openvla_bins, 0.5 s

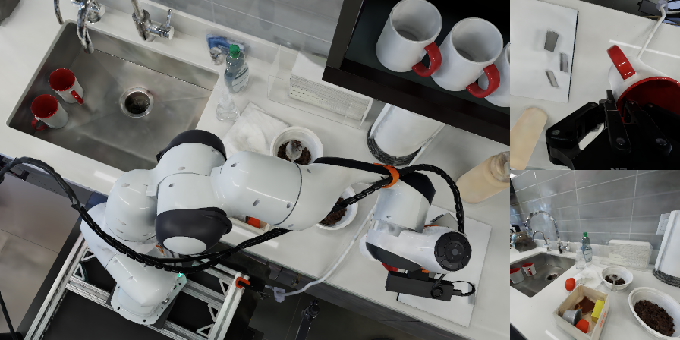R 350 184 1175, 1 13 99, -98 -18 4, 7. Camera 1401, 0 -29 -96

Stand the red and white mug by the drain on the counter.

136 148 179 129 128 129 0
